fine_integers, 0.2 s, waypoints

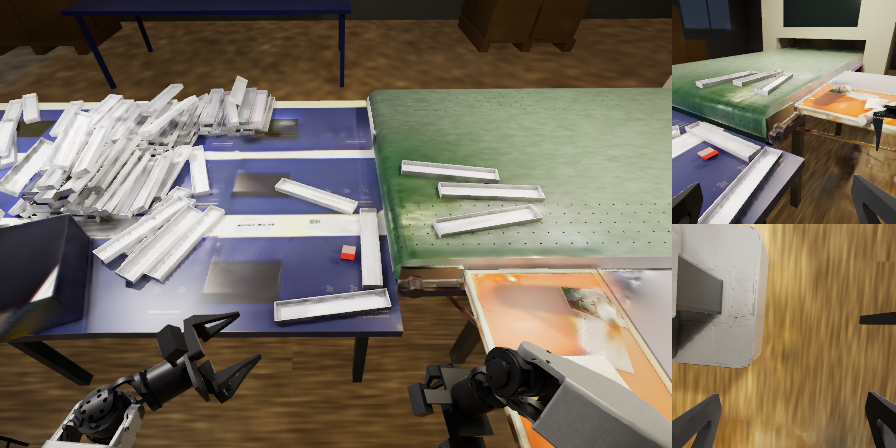R 320 -124 99, -4 36 -93, 100 9 -1, 89. L 404 217 245, 55 -83 0, -83 -55 0, 90. Base. Camera 156 59 786, 69 0 -73, 0 -100 0
31962,-12449,9895,-19116,-20979,-3525,8907,40424,21680,24527,16264,-8724,16249,8955,0,0,0

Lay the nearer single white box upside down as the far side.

31942,-12447,9886,-19114,-20975,-3521,8907,40429,21708,24517,16287,-8712,16254,8954,956,313,4
